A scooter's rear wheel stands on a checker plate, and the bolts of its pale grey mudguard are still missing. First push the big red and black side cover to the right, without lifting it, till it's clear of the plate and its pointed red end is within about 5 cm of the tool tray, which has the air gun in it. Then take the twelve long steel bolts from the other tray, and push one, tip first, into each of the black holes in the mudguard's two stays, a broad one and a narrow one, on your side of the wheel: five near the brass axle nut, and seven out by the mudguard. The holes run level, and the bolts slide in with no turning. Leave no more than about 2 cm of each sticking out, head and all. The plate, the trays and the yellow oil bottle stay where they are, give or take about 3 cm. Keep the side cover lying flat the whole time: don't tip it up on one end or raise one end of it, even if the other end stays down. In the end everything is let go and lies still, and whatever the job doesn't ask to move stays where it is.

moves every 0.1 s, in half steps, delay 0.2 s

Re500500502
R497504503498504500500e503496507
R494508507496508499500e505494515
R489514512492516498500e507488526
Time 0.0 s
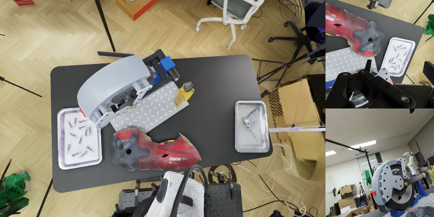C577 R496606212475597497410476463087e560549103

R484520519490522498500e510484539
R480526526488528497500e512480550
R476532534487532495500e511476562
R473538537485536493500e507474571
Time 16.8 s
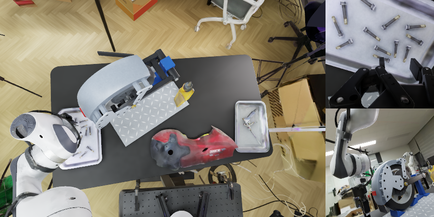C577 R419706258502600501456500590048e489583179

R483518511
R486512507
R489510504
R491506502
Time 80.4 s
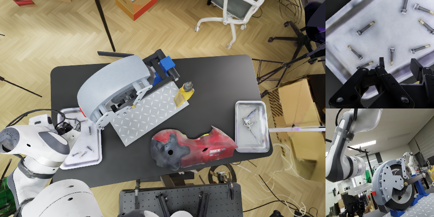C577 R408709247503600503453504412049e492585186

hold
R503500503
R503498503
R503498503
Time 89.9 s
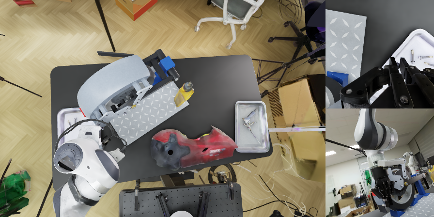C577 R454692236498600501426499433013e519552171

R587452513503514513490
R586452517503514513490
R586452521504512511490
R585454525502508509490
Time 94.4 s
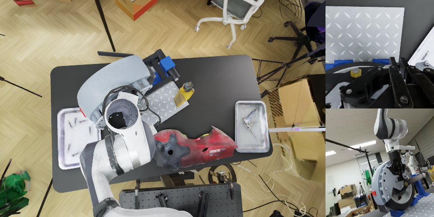C577 R478674262490600502417493445013e531548171

R486500517
R486500519
R485502521
R485502523
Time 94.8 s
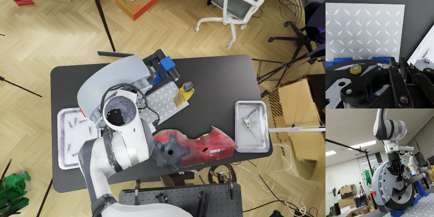C577 R477674264490599502417493444013e530549172

R485502523
R486502519
R488502516
R492502510
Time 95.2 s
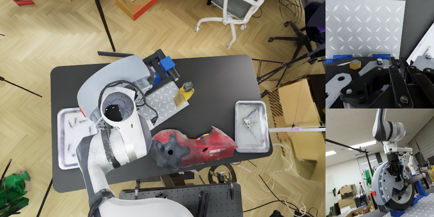C577 R475674266490599502417493444013e529550174

R494502507
R495502505
R495502503
hold
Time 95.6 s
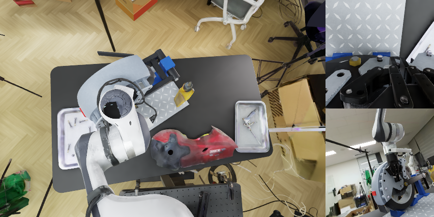C577 R474674268490599503417493444013e528551175

hold
hold
hold
hold
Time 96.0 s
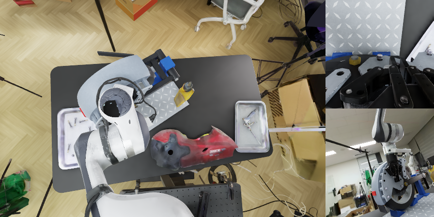C577 R474674269490599502417493444013e528551175

hold
hold
hold
hold
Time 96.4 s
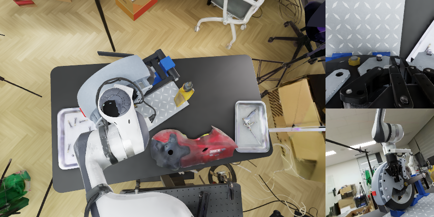C577 R474675268490599502417493445013e528551175

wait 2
R502498500502500500514
R502498498502500500513
R505498497502500500513
R508498493502500500506
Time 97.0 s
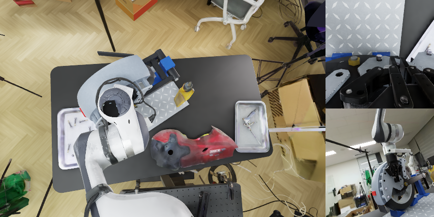C577 R473675268490600502417493445016e528551175

R522498474
R535498454
R532496427
R528490410
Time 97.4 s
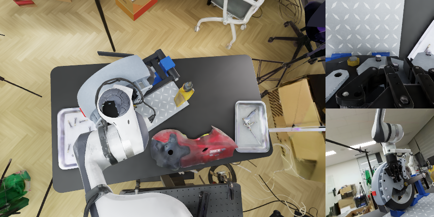C577 R474675268490600502417493445026e528551175

R498484407
R472480410
R451478424
R439480433506498501500
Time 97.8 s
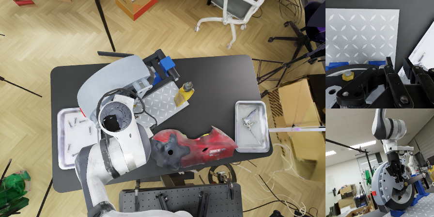C577 R474675258491600501417493445026e530548170

R438484446504482501500
R442488455504468499500
R450492465503456497500
R457492472503448497500
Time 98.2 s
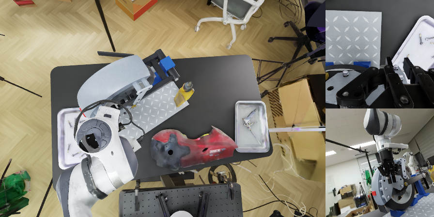C577 R463672248490600501419492442026e529546165

R458494478501444496500
R458496485501442496500
R454502488501440496500
R451506489499440496500
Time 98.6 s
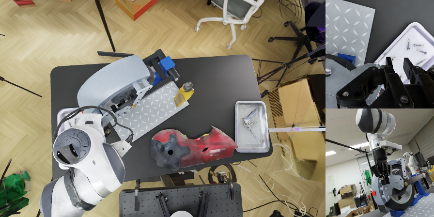C577 R455671242491600500434494425026e527547164

R448510493499440496500
R448512495499440494500
R447514499501438494500
R445516500501438496500
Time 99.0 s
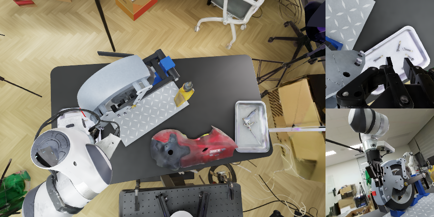C577 R447670239493600497457494410026e524548166

R444518504501438496500
R445518507501440496500
R446522511501440496500
R446524513501440496500
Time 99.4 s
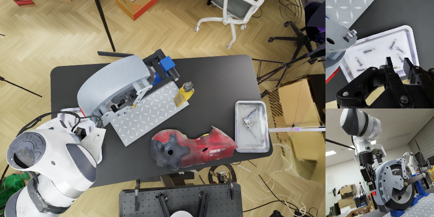C577 R439672237496600497484496401026e520551169

R447528517501440496500
R446530521501440496500
R449532526501438496500
R449534530501438496500
